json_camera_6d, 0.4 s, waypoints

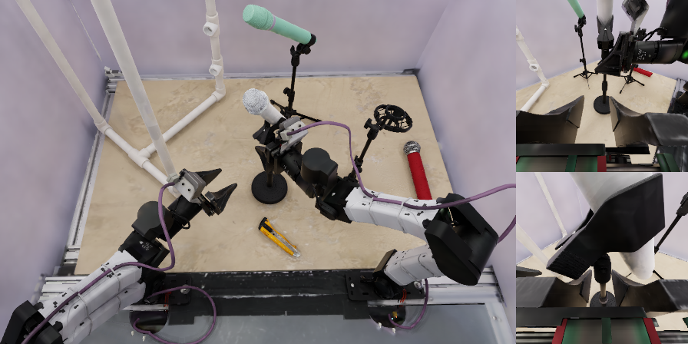R 20 -71 889, -59 -66 46, 80 -50 32, 41. L -81 17 847, 69 -68 23, 71 61 -34, 50. Camera 964, 0 -48 -88
{"right": {"position": [0.020, -0.071, 0.889], "rotation": [-0.019, -0.555, -0.832, 0.804, -0.503, 0.317], "gripper": 0.041}, "left": {"position": [-0.081, 0.017, 0.847], "rotation": [-0.091, -0.406, -0.909, 0.714, 0.610, -0.344], "gripper": 0.050}}

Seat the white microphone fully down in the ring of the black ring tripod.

{"right": {"position": [0.031, -0.047, 0.909], "rotation": [-0.124, -0.617, -0.777, 0.809, -0.516, 0.281], "gripper": 0.042}, "left": {"position": [-0.081, 0.017, 0.847], "rotation": [-0.090, -0.399, -0.912, 0.716, 0.610, -0.338], "gripper": 0.050}}
